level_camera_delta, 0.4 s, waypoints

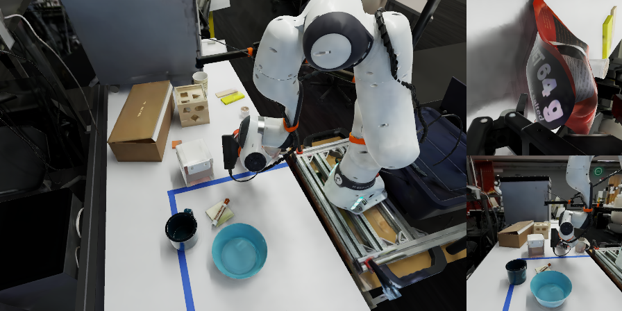R 54 808 772, -5 57 82, -6 -82 57, 89. Camera 871, 0 76 64, 100 0 0

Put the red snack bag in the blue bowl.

R497507503496500502501
